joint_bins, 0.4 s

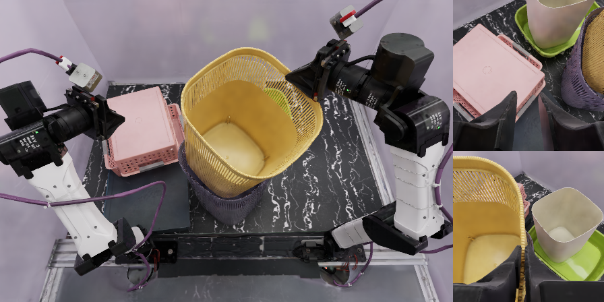R joints 26 83 135 -60 -21 4, 252 -108 536, 67 73 -13, 72 -68 -11, 5. L joints 30 75 123 -89 53 35, 228 294 440, 79 -48 -39, -52 -85 -1, 26. Camera -181 25 951, 51 1 -86, -1 -100 -2

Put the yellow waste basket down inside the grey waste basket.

145 149 127 119 145 121 0 128 128 128 128 128 128 73
